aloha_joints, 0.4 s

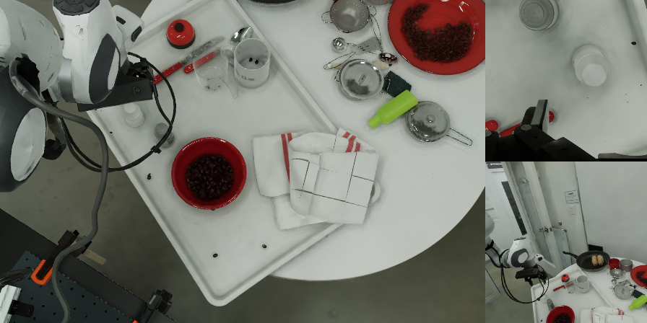R joints 15 35 4 -125 -8 159 -16, 514 185 157, 0 0 -100, -67 74 0, 83. Camera 232 -273 1232, 25 15 -96, 52 -85 0
[0.263, 0.615, 0.065, -2.174, -0.135, 2.782, -0.284, 0.99]

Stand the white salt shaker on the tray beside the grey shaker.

done
